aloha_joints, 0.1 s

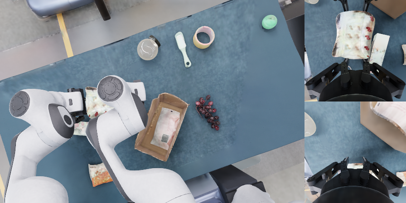R joints -112 -50 136 -90 40 123 64, 581 131 88, -1 1 -100, -99 14 1, 47. L joints 14 28 -7 -111 -11 135 69, 607 302 90, -3 -19 -98, -99 14 0, 42. Camera 483 48 952, 7 -3 -100, -30 -95 0
[0.250, 0.494, -0.121, -1.934, -0.186, 2.354, 1.206, 0.50, -1.951, -0.879, 2.366, -1.563, 0.706, 2.140, 1.120, 0.55]

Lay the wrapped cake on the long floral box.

[0.288, 0.411, -0.127, -2.043, -0.214, 2.372, 1.265, 0.50, -1.867, -0.844, 2.354, -1.607, 0.709, 2.164, 1.189, 0.55]
